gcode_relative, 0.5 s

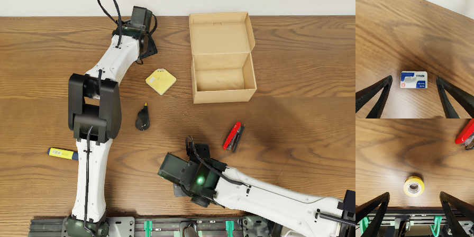R 132 -29 67, 13 -2 -99, 8 -100 3, 91. L 585 180 29, 45 19 -87, 40 -92 0, 84. Camera 66 34 789, 33 -1 -94, -1 -100 0

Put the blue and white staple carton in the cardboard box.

T1 G91 G1 X0.4 Y0.1 Z0.3 A0.2 B-0.2 C0.1 S90.6
T2 G91 G1 X0.6 Y0.1 Z-0.6 A0.0 B0.0 C0.1 S73.7
